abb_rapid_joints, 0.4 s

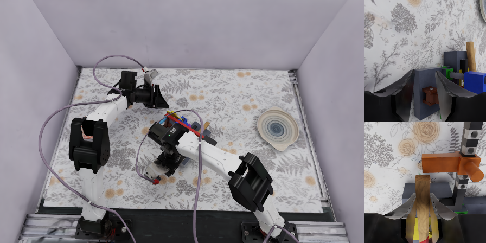R joints 54 125 105 -68 -16 -88, 242 53 70, -20 18 -96, 60 80 3, 18. L joints -8 131 100 -19 49 -7, 499 104 87, 31 -80 -51, -47 -60 65, 32. Camera -5 10 909, 46 2 -89, 2 -100 0
T_ROB_R: MoveAbsJ [54.2,125.1,105.0,-68.1,-15.7,-88.3], vmax, fine, tool0;
T_ROB_R: g_MoveTo 17.8;
T_ROB_L: MoveAbsJ [-8.4,131.2,99.6,-19.3,49.0,-6.8], vmax, fine, tool0;
T_ROB_L: g_MoveTo 32.0;

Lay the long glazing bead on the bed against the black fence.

T_ROB_R: MoveAbsJ [53.8,126.8,105.3,-68.0,-15.9,-88.4], vmax, fine, tool0;
T_ROB_R: g_MoveTo 0.0;
T_ROB_L: g_MoveTo 32.8;
